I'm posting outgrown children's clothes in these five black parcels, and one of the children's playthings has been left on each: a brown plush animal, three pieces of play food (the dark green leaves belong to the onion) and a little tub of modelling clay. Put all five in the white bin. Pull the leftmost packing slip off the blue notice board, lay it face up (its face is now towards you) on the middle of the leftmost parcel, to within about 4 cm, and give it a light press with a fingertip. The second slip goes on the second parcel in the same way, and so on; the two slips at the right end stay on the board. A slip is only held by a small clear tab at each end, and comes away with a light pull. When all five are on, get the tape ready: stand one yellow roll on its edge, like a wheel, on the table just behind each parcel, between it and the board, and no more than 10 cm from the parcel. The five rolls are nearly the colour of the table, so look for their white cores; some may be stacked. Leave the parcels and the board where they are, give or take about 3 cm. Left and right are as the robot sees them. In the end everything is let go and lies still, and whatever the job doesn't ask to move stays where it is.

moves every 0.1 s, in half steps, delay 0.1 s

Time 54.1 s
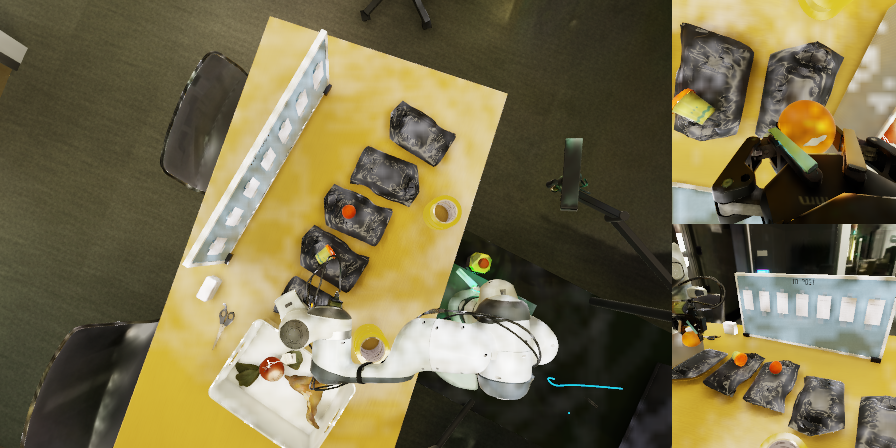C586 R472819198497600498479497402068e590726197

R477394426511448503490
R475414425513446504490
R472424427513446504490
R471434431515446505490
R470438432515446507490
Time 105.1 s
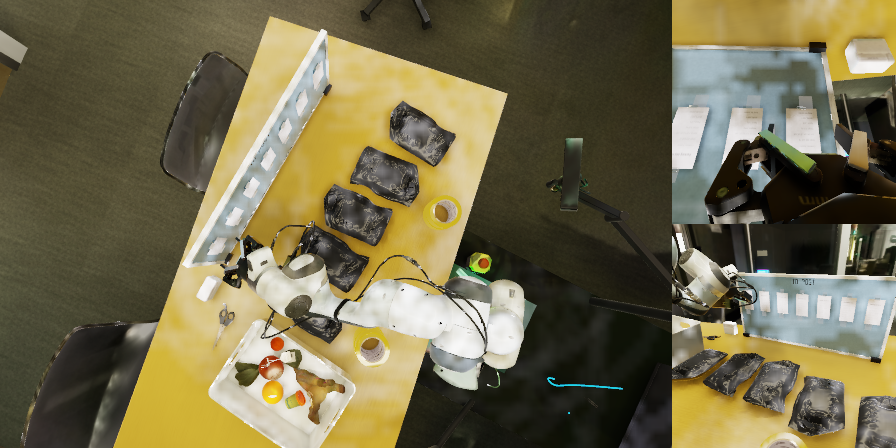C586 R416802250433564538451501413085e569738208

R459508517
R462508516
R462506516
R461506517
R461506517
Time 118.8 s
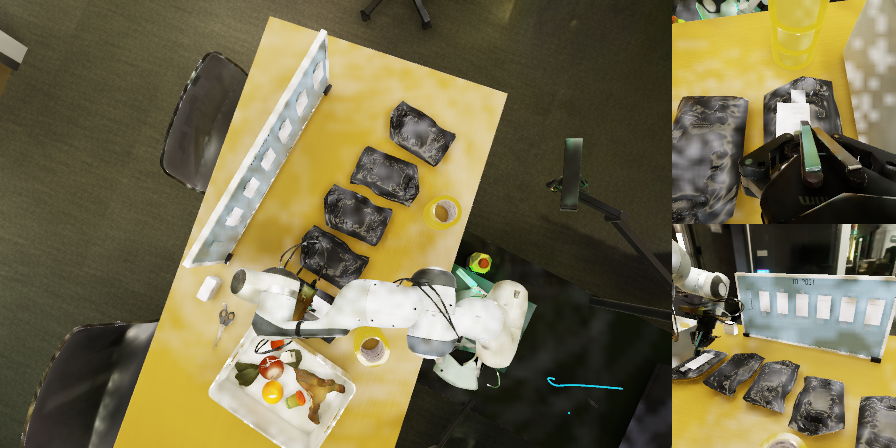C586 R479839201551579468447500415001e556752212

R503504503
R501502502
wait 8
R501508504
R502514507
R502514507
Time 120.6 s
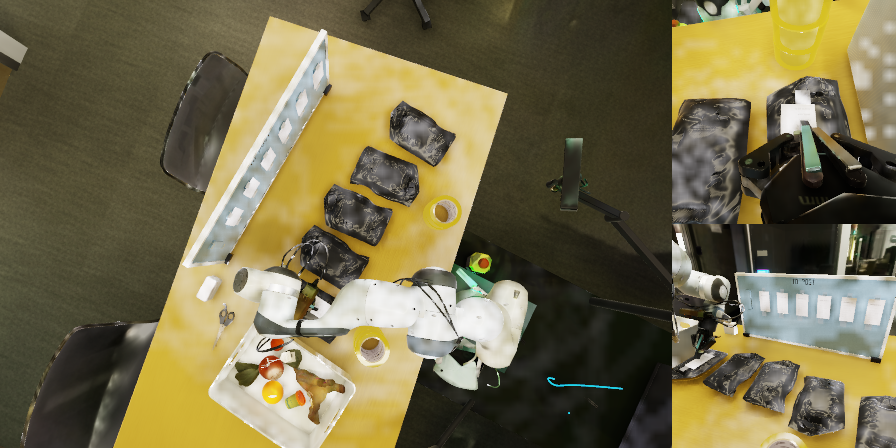C586 R481841202553579468446502416001e556752212

R494518505
R493520504
R493520504
R493520504
R492522506
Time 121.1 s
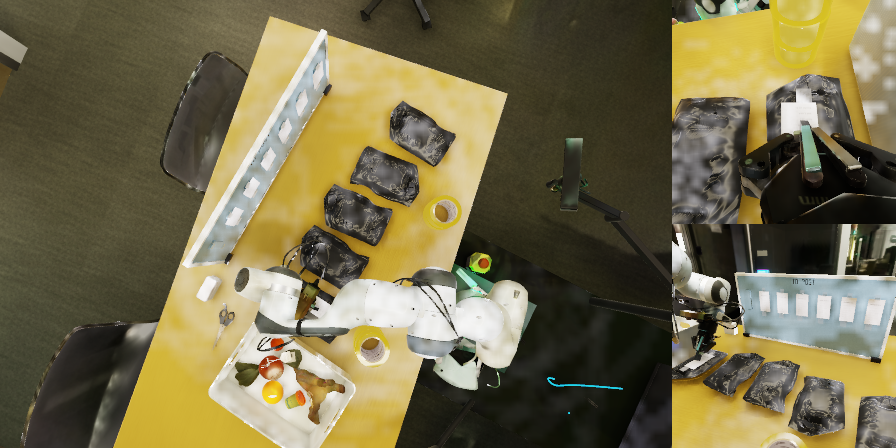C586 R481843202552579468446502416001e557752212

R492524506
R492526506
R492528506
R492532506
R492534506
R492538506
R500500500500500500500
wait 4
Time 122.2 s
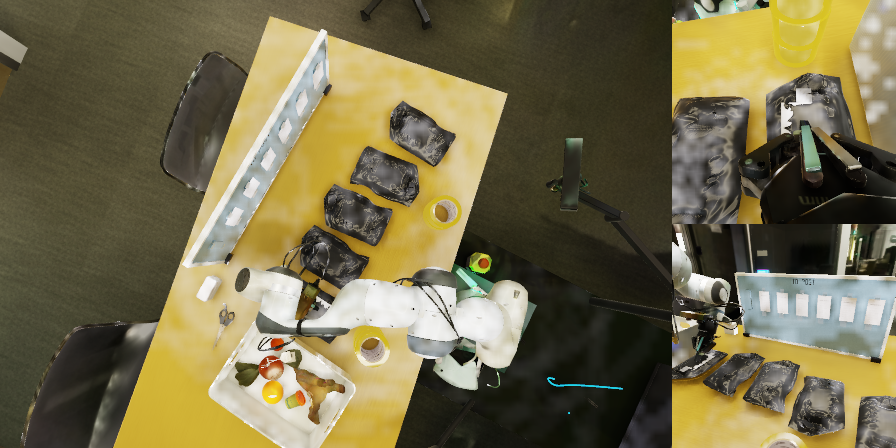C586 R481843202552579468446502416001e557751212

hold
R500490500
R500478500
R500448500500500500540
R500418500500500500540
R498394499500500500540
R496382499498500499540
R495414496498500499540
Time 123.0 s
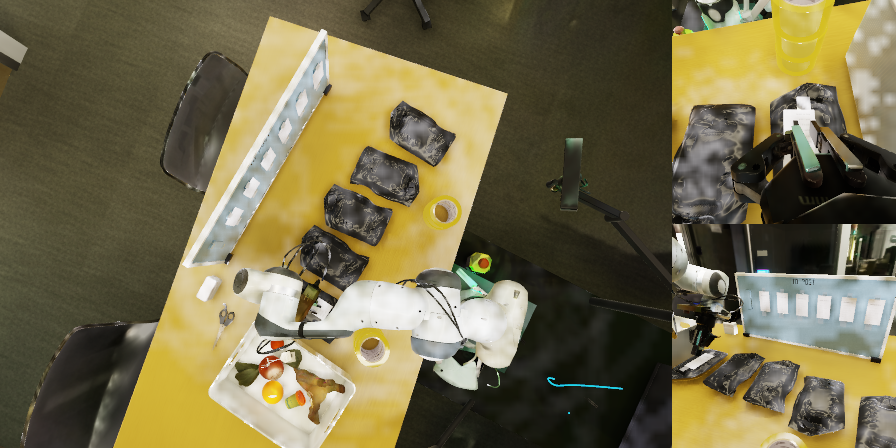C586 R482831202552579469446503416029e559749211

R491450495498502499540
R492482493496502499540
R492496491496502499540
R494498494494500498533
R494498494494500498524
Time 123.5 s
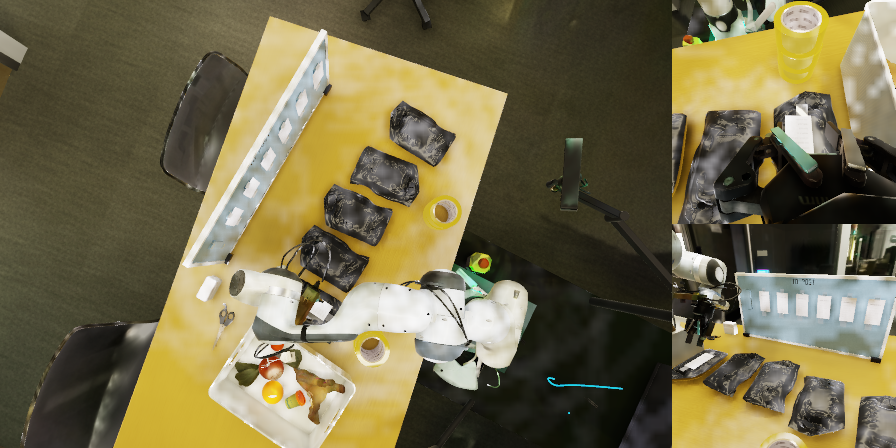C586 R482825203552580470446503416072e560747211

R492498493494500498516
R491500495496500499507
R490500497
R492500498
R494500498
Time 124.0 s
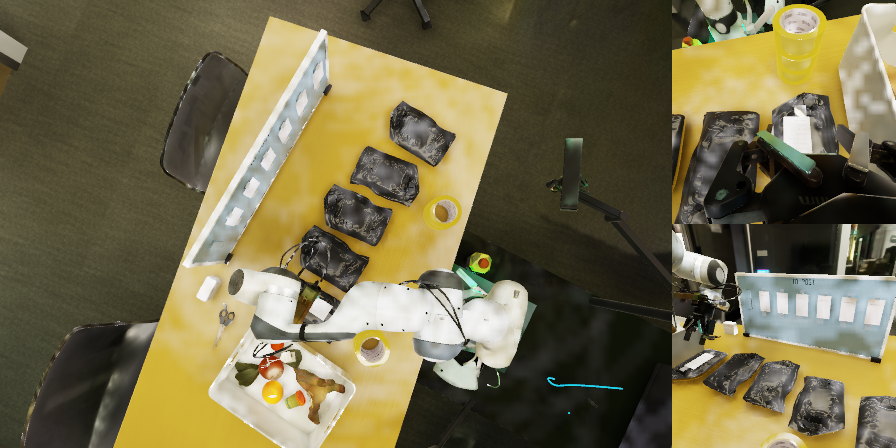C586 R481825202553579468446502416088e559749211

hold
hold
hold
hold
hold
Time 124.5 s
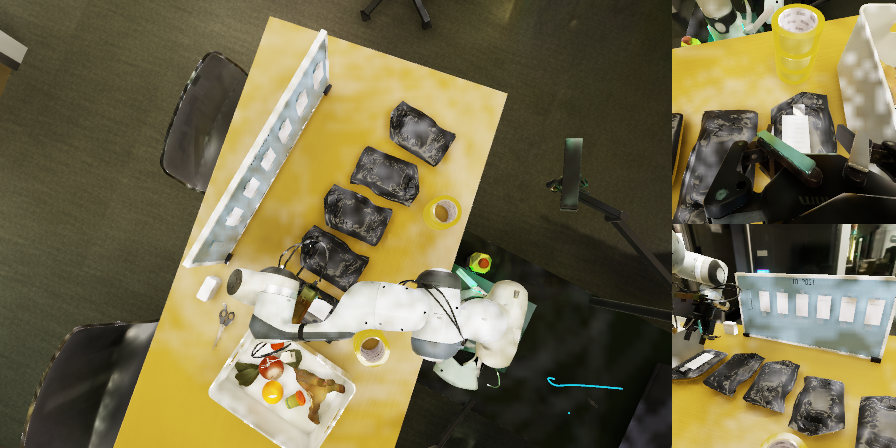C586 R481825202553579468446502416088e559749211

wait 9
R501502504502502501500e504496501
R492508514505504506500e506494502
R478518531511506512500e508492502
R458530554517508520500e509490505
R443540579525510528500e513488506
R431546602531510535500e515484507
R422544620538510541500e519482508
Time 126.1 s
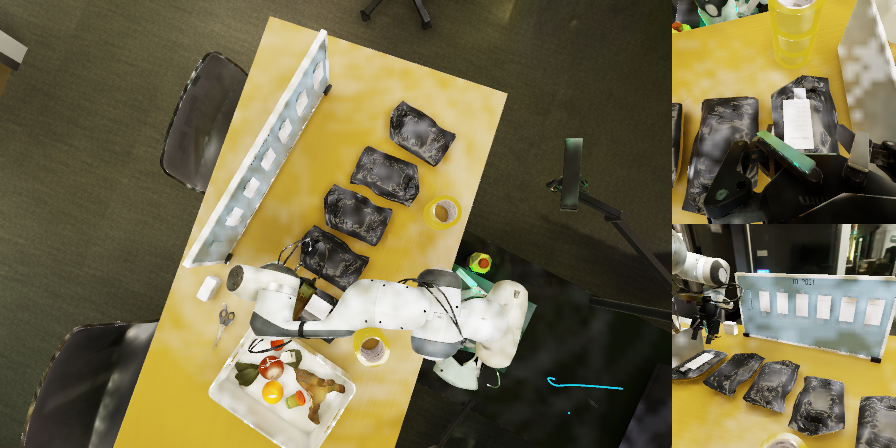C586 R473830210542586473441503419088e559749212

R415536635541510544500e523478507
R410524646544510549500e525474506
R407508654547508552500e529472507
R408492658548504554500e532468506
R409476656550500555500e534468506
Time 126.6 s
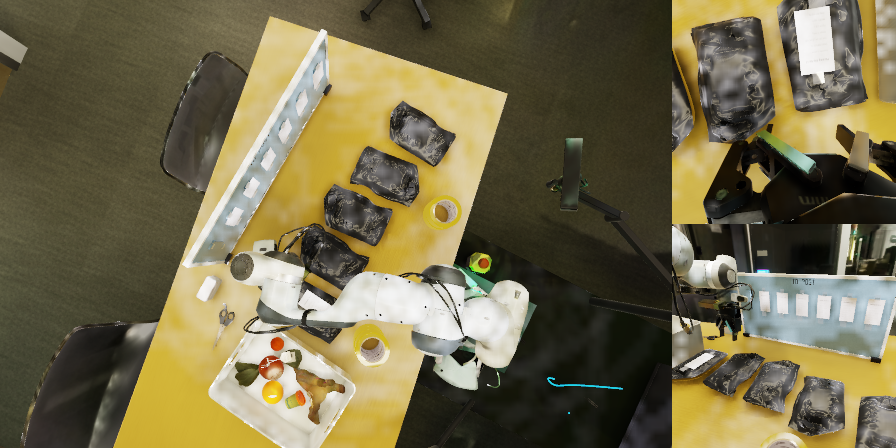C586 R453835236512599495434504425088e561748214

R412460651550496557500e534468506
R417446642548494556500e534468504
R424434627546490556500e534468504
R433424611544486553500e534468504
R440418593541484552500e534470504
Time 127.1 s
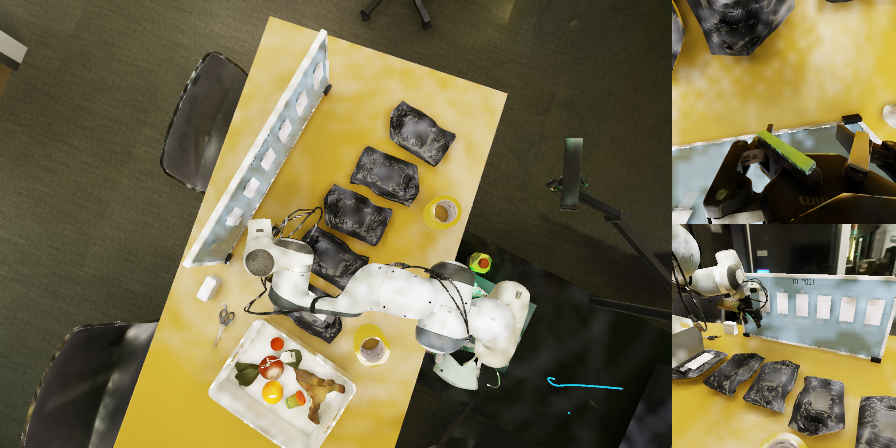C586 R434826263475594524434501425088e564745217

R451414573537480549500e532470504
R460416555535480544500e533472502
R471418539532478539500e531474501
R478424525529478536500e529476501
R488434513524478530500e527476500
